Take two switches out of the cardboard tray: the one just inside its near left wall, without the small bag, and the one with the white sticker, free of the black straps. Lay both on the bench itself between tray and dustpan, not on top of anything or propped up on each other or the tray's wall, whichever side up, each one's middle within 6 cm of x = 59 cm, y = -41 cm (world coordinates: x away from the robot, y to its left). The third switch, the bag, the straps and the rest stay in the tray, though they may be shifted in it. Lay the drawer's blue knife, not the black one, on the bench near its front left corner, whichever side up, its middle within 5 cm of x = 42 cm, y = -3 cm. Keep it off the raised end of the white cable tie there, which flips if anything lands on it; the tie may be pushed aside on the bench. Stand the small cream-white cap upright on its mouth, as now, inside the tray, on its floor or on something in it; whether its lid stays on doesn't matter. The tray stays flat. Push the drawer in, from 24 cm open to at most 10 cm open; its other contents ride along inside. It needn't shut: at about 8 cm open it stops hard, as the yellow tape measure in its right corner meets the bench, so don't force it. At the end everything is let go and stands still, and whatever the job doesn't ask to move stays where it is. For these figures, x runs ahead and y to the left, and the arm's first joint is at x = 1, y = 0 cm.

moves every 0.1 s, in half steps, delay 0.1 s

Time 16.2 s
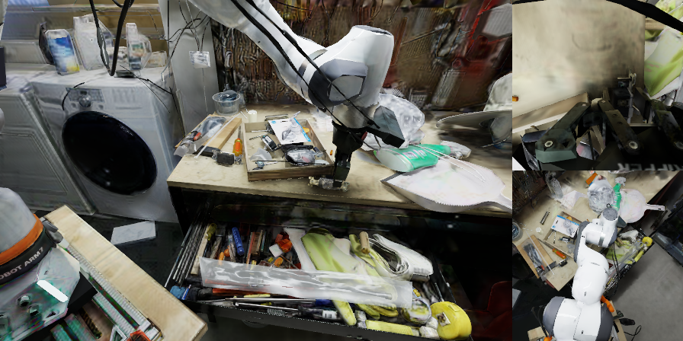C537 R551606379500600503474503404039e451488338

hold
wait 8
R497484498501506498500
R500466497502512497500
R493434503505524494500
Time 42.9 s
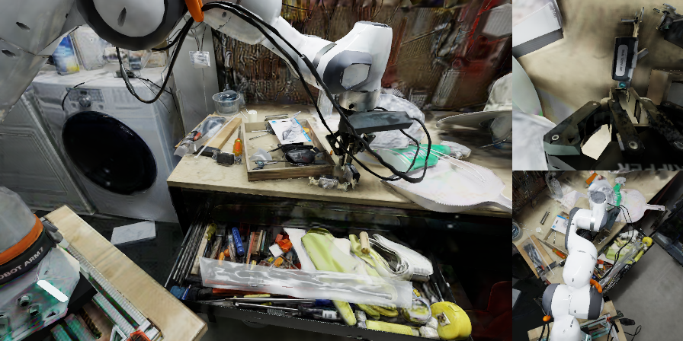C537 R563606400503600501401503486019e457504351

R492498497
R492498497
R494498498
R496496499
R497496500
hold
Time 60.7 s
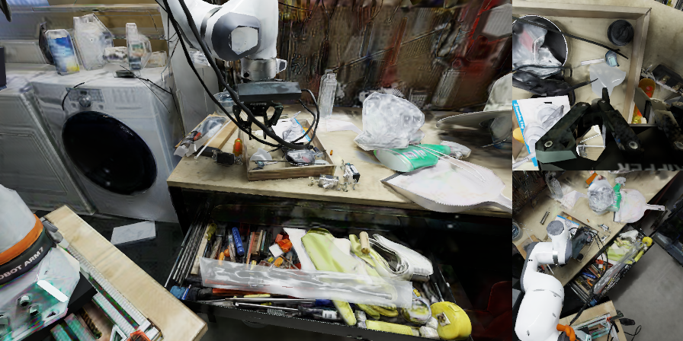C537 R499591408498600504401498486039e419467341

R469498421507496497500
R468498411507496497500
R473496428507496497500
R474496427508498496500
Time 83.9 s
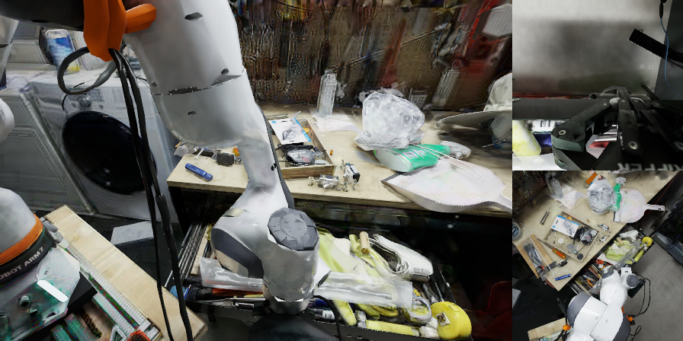C537 R513656311500600501401500514000e458494326

R509498573
R512498593
R515498612
R517498626
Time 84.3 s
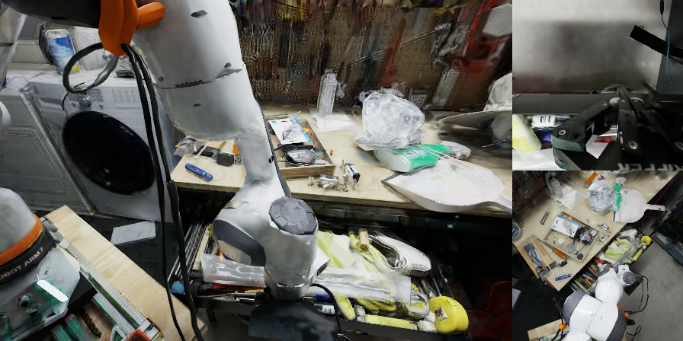C537 R514656316500600499401500515000e458495331

R517498633
R516498628
R513498601
R511498584
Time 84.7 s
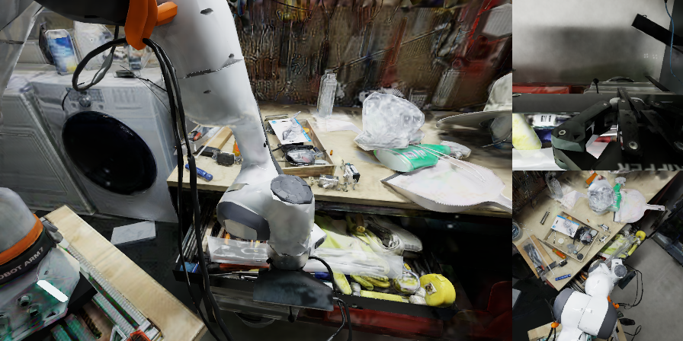C537 R516656332502600500401502515000e457495338

R506500566
R506500554
R503500547
R502500541
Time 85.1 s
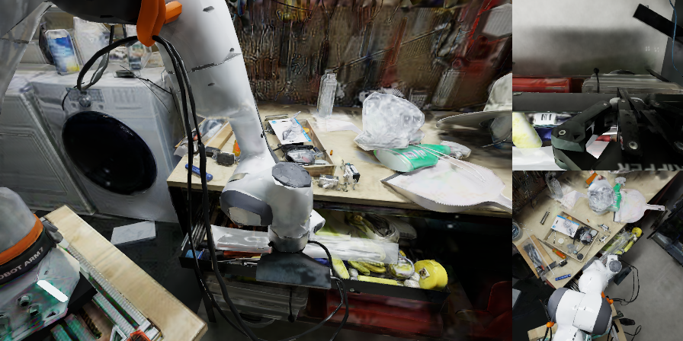C537 R517656339502600500401502515000e456496342

R503500540
R504500542
R504500545
R505500548
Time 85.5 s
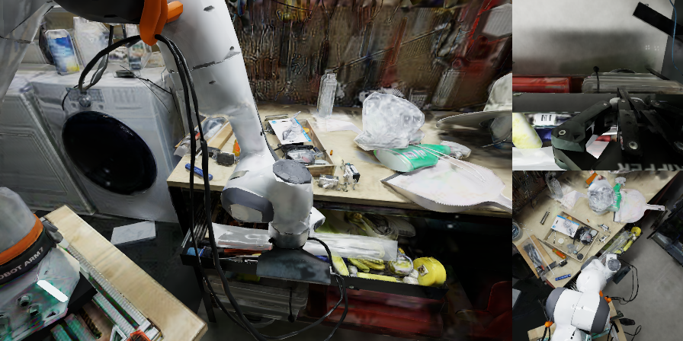C537 R517656341502600500401502515000e455496344

R505500551
R504500545
R503500540
R502500531
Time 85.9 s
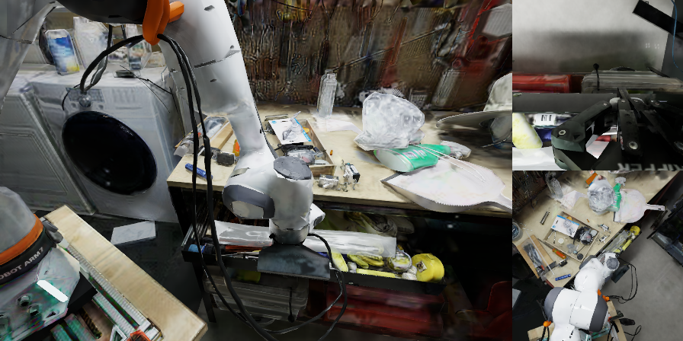C537 R518656344502600500401502515000e455496345

R501500526
R501500523
R500500517
R500500510
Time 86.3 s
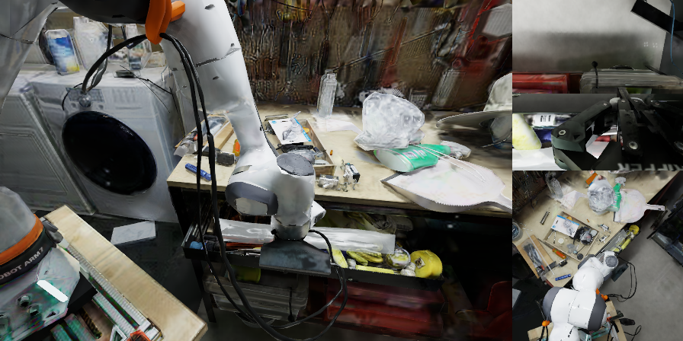C537 R518655346500600500401500515000e454497347

R499502504
hold
R497500493
R497500493
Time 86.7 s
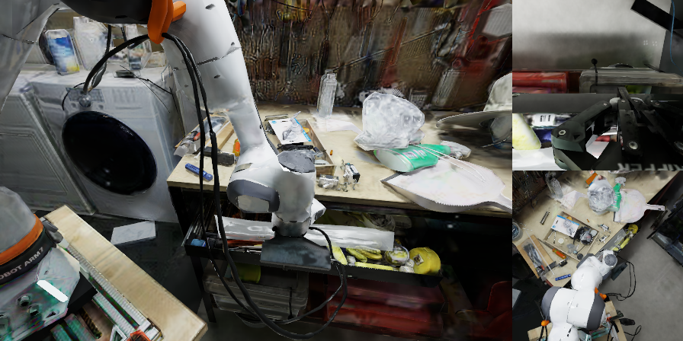C537 R518656348500600500401500515000e454497347

R497500493
R497500493
R497500493
R497500493
R497500493
R497500493
R496496482
R495492469
R493464455500500500540
R489438443500498500540
R489408447501498498540
R483386458503498500540
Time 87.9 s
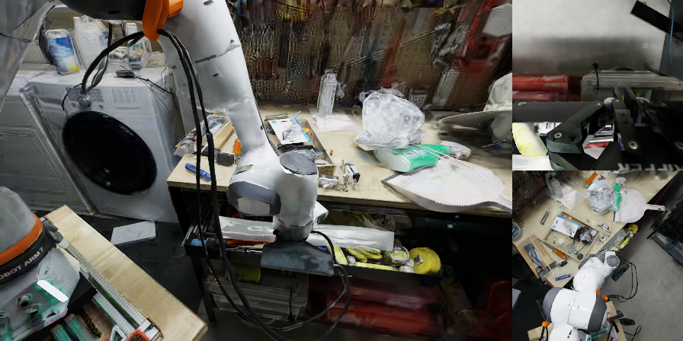C537 R519652342500600499401500516021e453494345

R481392472503496500540
R478410482503496500540
R478440489502496501540
R477466494500498500537
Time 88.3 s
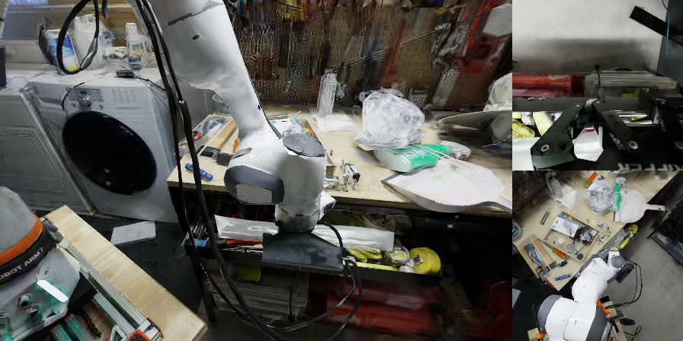C537 R519639339500600501401500515059e448486342

R482482494500498500528
R485490494500498500518
R489490495498498499509
R492490494
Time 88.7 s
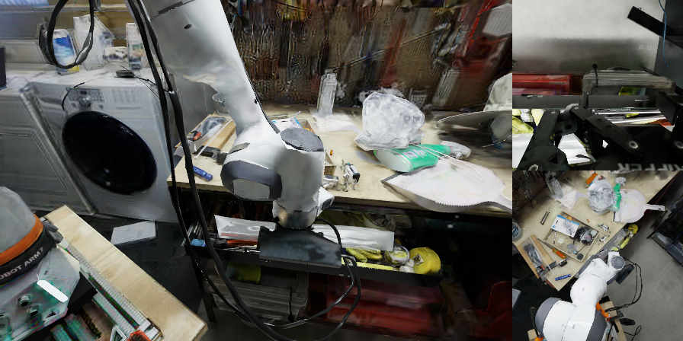C537 R517638339499600500401499515087e446484341

R494488495
R495490496
R500492497
R501496498
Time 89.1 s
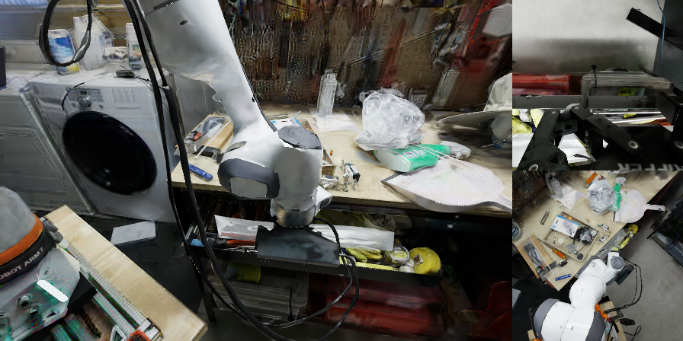C537 R516637338499600500401499514087e445483341

hold
R503502500
R504504498
R504504498
R504504498
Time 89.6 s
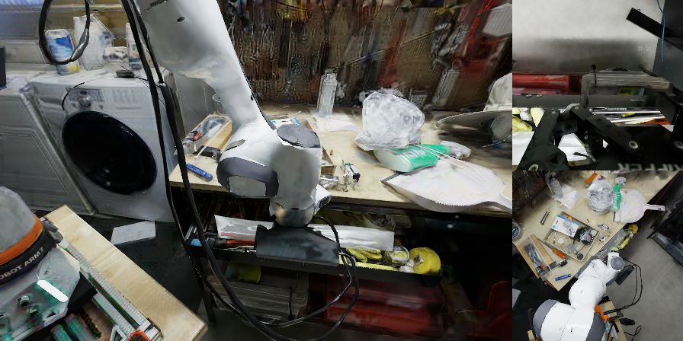C537 R516636338499600500401499514087e444482341

R504504498
R503504500
R503504500
R501504498
R501504498
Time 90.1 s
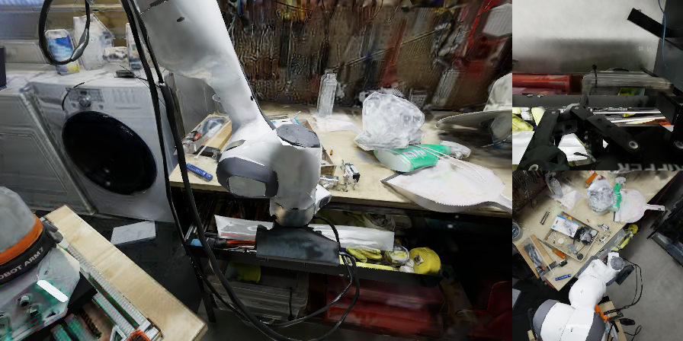C537 R516637338500600500401500514087e444482341

R500504500
R500504500
hold
hold
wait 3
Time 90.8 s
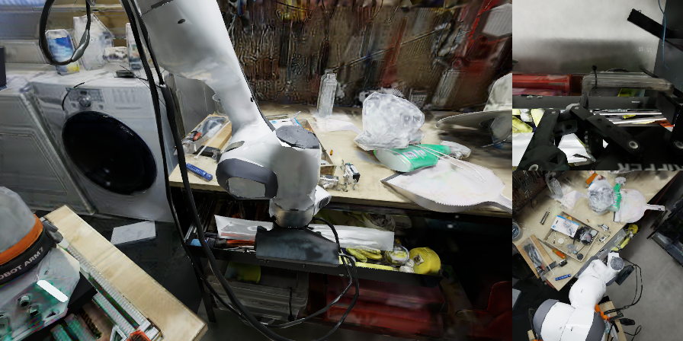C537 R516637338500600500401500514087e445482341

hold
hold
hold
hold
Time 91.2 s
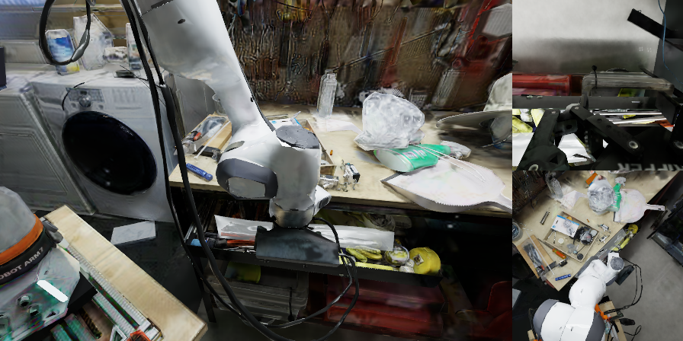C537 R516637338500600500401500514087e445482341

done
